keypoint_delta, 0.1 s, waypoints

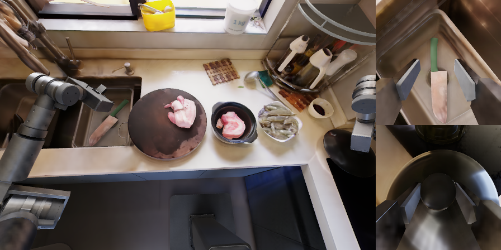R 703 565 168, 55 74 -40, -58 -1 -81, 39. L -329 625 386, 12 90 41, 82 14 -55, 42. Camera 654, 5 92 40, 100 -5 0

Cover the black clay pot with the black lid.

R461459526482502465473503490 L500500500497499503504501498
